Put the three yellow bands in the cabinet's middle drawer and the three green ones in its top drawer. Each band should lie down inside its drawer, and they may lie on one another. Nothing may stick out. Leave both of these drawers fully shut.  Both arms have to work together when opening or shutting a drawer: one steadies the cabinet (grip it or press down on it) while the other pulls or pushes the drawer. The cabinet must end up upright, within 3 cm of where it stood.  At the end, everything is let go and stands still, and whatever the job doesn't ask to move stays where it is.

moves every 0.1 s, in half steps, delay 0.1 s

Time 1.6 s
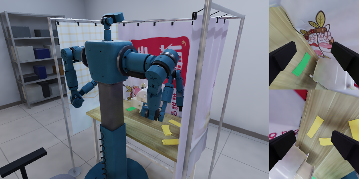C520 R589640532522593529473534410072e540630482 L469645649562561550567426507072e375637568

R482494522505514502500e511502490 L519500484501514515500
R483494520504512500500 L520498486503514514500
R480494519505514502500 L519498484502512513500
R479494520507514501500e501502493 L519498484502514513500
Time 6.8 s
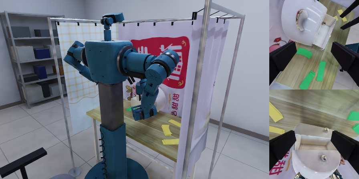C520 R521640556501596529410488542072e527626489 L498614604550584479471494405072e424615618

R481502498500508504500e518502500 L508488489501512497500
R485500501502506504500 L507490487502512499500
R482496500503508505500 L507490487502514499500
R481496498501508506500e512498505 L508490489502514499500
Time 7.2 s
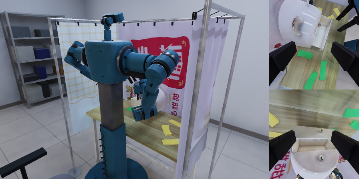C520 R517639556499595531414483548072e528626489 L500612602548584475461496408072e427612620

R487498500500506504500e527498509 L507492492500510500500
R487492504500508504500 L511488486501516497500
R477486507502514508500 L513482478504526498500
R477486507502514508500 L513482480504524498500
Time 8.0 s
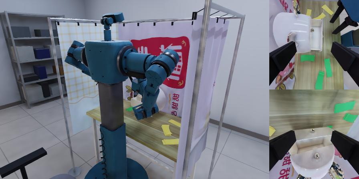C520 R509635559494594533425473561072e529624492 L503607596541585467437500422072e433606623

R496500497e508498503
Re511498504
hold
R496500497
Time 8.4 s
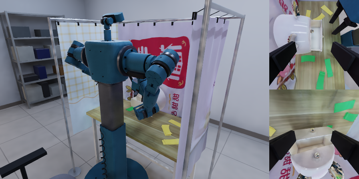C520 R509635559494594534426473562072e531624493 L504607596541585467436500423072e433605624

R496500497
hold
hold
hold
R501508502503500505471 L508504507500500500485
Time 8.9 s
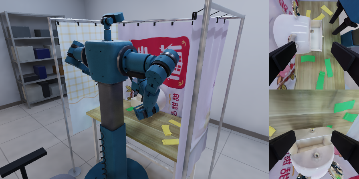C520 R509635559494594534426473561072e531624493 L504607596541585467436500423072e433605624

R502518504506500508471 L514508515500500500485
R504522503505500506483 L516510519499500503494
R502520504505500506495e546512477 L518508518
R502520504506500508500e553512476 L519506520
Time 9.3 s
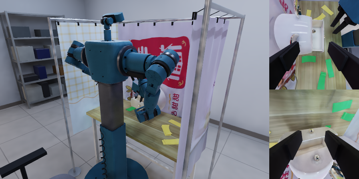C520 R509638560489592538427467560045e534626488 L507608598540585465436499423058e433604625

R508522503508500507500 L519508520
R504522503508500507500 L518510518500498500500
R503522501505500506500 L518508518e492492515
R504520503505500506500e530510471 L518508518e492490515
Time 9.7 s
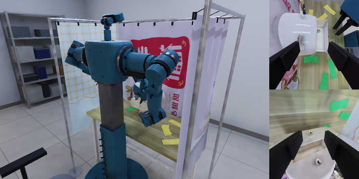C520 R509642561484589543429459558044e541629481 L511610602541585466437499423057e433603626

R502522504506498508500e531510469 L516510519
R505522502506498508500 L517512516
R504522503505500506500 L517512516
R504520503505500506500 L514516511
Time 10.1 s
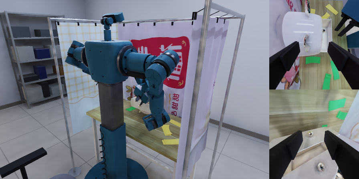C520 R509646562478585548432451555044e546632474 L515612606540585466437499423057e433601628

R502518504506500508500 L512518505
R503518501505500506500 L511518504
R501516502503500505500 L510518502
R501514502503500505500 L509516500
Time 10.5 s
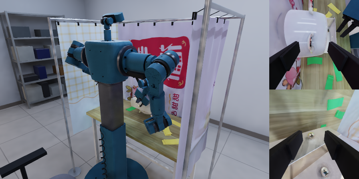C520 R510649563474581552434445552044e547634468 L518615608541585466437499422057e433602628

R501510502 L504510500
R502510504 L504510500
R501510506501500502500 L504512500
R499510507 L504510498
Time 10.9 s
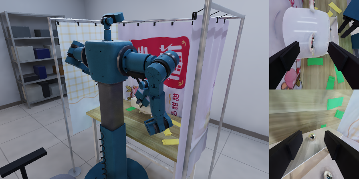C520 R510652564472580553436443552044e548634465 L519618608541585466437499422057e432602627

R500510504 L504510498
R500508504 L504510498
R498508505 L504508498e492500506
R498508505 L504508498e492498506
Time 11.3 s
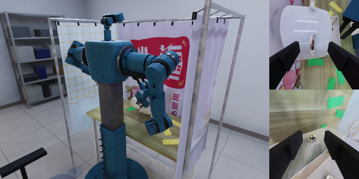C520 R510654566472580553436443552044e548634465 L520620607541585466437499422057e432603626

R500506504503500501500 L501508502
R499506503 L502506499
R500506500 L502506499
R499504503 L502504499
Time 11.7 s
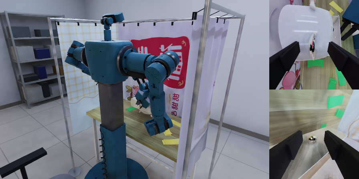C520 R510655567471579554437442551044e548634464 L521621607541585466437499422057e431603627

R499504503 L502504499
R499504503 L503504501
hold
R501502502 L500504500
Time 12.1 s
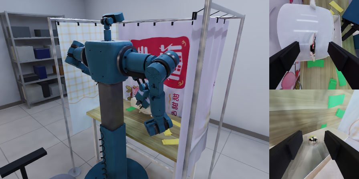C520 R510656567471579554437442551044e548634464 L521622607541585466437499422057e431603626

R499504503 L500504500
R499504503 L502504499
R499504503 L502504499
R499504503 L502504499
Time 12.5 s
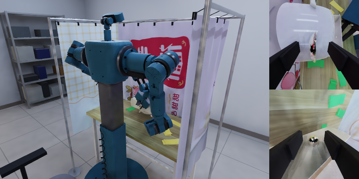C520 R510657568471579554437442551044e548634464 L521623607541585466437499422057e431604626

R500502504
R500502504 L500504500
R499504503 L502504499
hold
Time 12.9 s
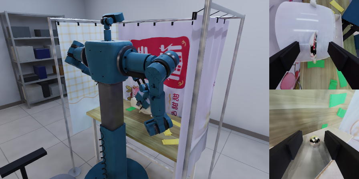C520 R510658568471579554437442552044e548634464 L521624607541585466437499422057e431604626

hold
hold
hold
R500500500500500500465 L500500500500498500460
R500500500500500500465 L500500500500498500460
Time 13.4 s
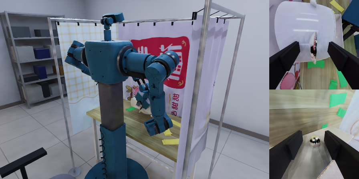C520 R510658568471579554437442551044e548634464 L521624607541585466437499422057e431604626

R500500500500500500478 L500500500500500500463
R500500500500500500491 L500500500500500500479
R500500500500500500491 L500500500500500500494
R500500500500500500491
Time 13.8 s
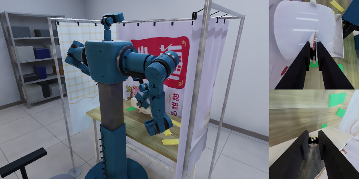C520 R510657569471579554437442551018e548634464 L521624607541585466438499422012e431604626

hold
hold
L500500500500500500505
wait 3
R495500494
R492500488
R492500488
R490500489499498503490
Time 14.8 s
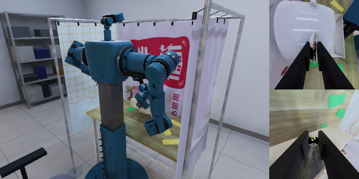C520 R509657567471579554437442551018e547635463 L521624607541585466438499422012e431604626

R491500491
R494498492
R494500492
R495500494
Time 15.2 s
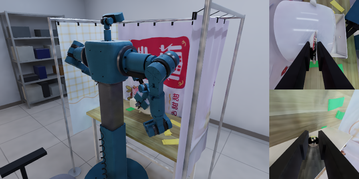C520 R507657565470579553437442551018e546635462 L521624607541585466438499422012e431604626

R495500494
R495500494
R496500496
R496498496
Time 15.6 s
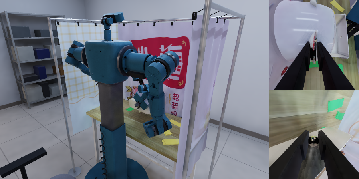C520 R506657564470579553437442551018e545635461 L521624607541585466438499422012e431604626

R496498496
R496500497
R496500497
R496500497
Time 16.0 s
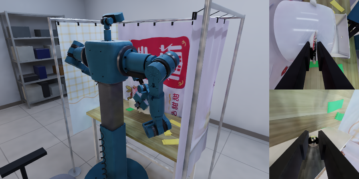C520 R506657563470579553437442551018e545635460 L521624607541585466438499422012e431604626

R498500496
R496498496
R496500496
R496500497
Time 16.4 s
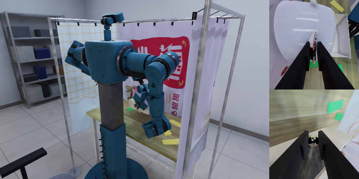C520 R505657563470579553437442551018e544636460 L521624607541585466437499422012e431604626

R496500497
R496500496
R498500496
hold
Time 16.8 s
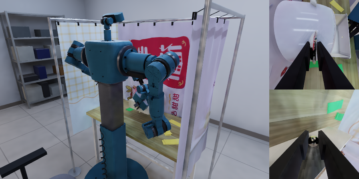C520 R505657562471579554437442552018e544636459 L521624606540585466437499422012e431604626

Re489502496
Re489502496
hold
hold
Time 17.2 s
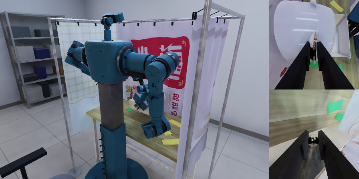C520 R505657562471579554437442551018e543636458 L522624606540585466437499422012e431604626

hold
R497500499501498502540
R497500499501498502540
R502500499498500501540
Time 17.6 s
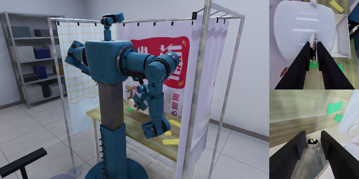C520 R504657562469579554437441550037e543636458 L522624606541585466437499422012e431604626

R500500500500500500527
R498500501500500500511
hold
hold
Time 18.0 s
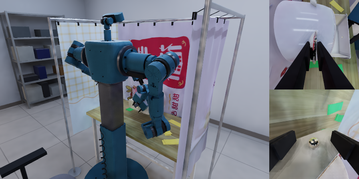C520 R504658561470579553436442551071e543636458 L522624606541585466437499422012e431604626

hold
R499478485491498500500
R499456471481496503500
R491436460475492504500
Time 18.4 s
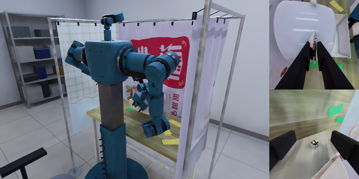C520 R504655558469582548436445553071e543635463 L522624606541585466437499422012e431604626

R483426444468490503500
R479430437467490501500
R472430436470490502500
R483460466483494502500
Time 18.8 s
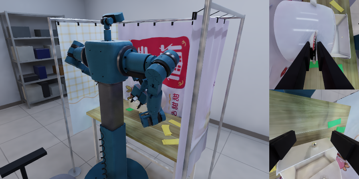C520 R501641544465591523433458561071e539630479 L522624606541585466437499422012e431604626

R493486499
R500500500
hold
hold
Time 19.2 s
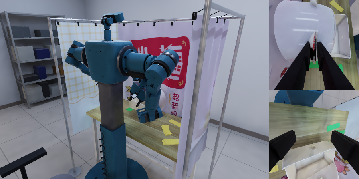C520 R499638542463591519432460562071e536628485 L522624606541585466437499422012e431604626

R503500501e501502497
R510506502502498499500e502502495
R519512502503496496500e503506487
R528518502504494494500e504508485
R536524500505492493500e503510479
R544530498505490493500e503510474
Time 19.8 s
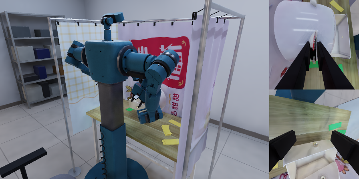C520 R503640543466592520428461558071e536629483 L522624606541585466437499422012e431604626

R550534497504488491500e504510473
R559538493504488489500e504510473
R563542488503486487500e504512469
R568546484502486486500e505512466
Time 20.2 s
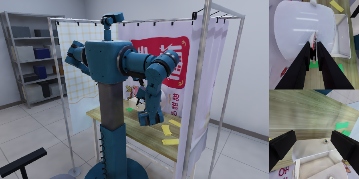C520 R515648542471593521420464548071e537632476 L522624606541585466437499422012e431604626

R573548477499484485500e504512464
R574550470499482485500e504510462
R574550465498482483500e503510461
R575550458495482485500e504510462
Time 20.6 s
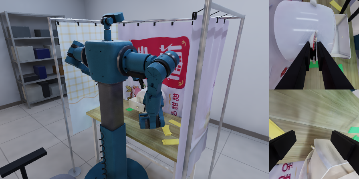C520 R531658537480596518410475536071e538635468 L522624606541585466437499422012e431604626

R574546456495480485500e504508464
R572544451493480486500e504508464
R566540449491480487500e503506465
R563536448491482487500e502506468
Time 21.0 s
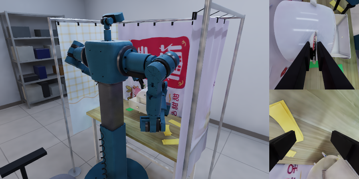C520 R547668527489599511403487522071e539636460 L522624606541585466437499422012e431604626

R557532449492484488500e502504468
R548528453491484491500e502504472
R541524457492486493500e502502477
R534518465493490495500e501502479
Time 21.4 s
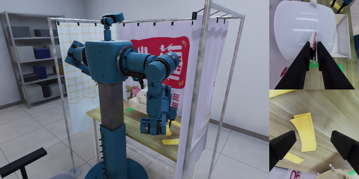C520 R559675517497600504401496509071e539637454 L522624606541585466437499422012e431604626

R522512473494492496500e500502487
R513506485496496497500e500500491
R504502496e500500496
hold
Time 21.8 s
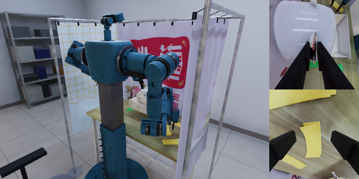C520 R563677513499600501400499505071e539638451 L522624606541585466437499422012e431604626

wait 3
R504508498500496500500
R505516497500492500500
R506518495500492500500
R506518495500494500500
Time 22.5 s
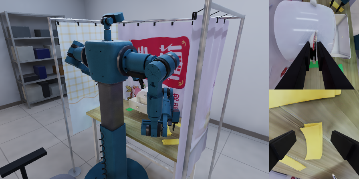C520 R564679512499600501400499501071e540638450 L522624606541585466437499422012e431604626

R506518495500494500500
R504516496500494500500
R504514498
R502514499
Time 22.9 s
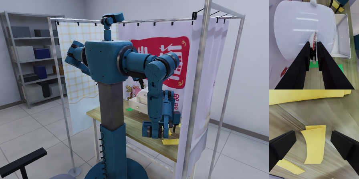C520 R566683511499600501400500497071e541638447 L522624606541585466437499422012e431604626

R499514498
R499512498
R500506500
R500506500
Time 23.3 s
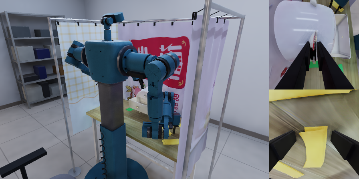C520 R566686511499600501400499497071e541638446 L522624606541585466437499422012e431604626

R500508500
R501506497
R501504497
R500504500
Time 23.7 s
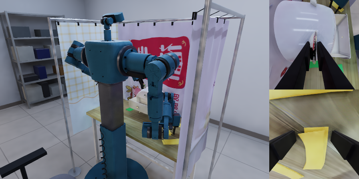C520 R566687511499600501400499497071e541638445 L522624606541585466437499422012e431604626

hold
R500502500
R500504500
hold
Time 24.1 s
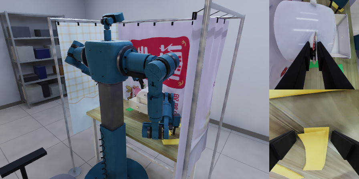C520 R566688511499600501400499497071e541638445 L522624606541585466437499422012e431604626

R499502498
R500502500
R500504500
hold
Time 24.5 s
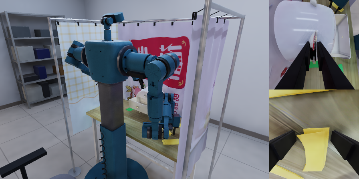C520 R566688511499600501400499497071e541638445 L522624606541585466437499422012e431604626

hold
hold
R500498500
R499496498
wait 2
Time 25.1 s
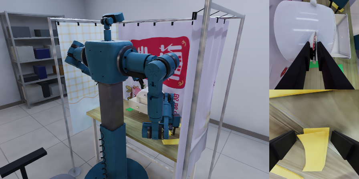C520 R566688511500600501400500497071e541638445 L522624606541585466437499422012e431604626

R500500500500500500460
R500500500500500500460
R500500500500500500460
R500500500500500500460
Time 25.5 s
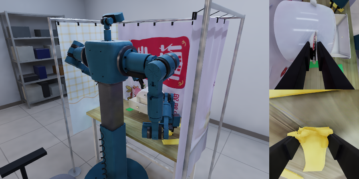C520 R566688511500600501400500497048e541638445 L522624606541585466437499422012e431604626

R500500500500500500460
R500500500500500500460
hold
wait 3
R499476503500500500505
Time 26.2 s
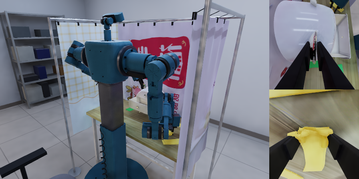C520 R566688511500600501400500497048e541638446 L522624606541585466437499422012e431604626

R499454507
R495442547503502505500
R491438581501502511500
R490434597502502513500
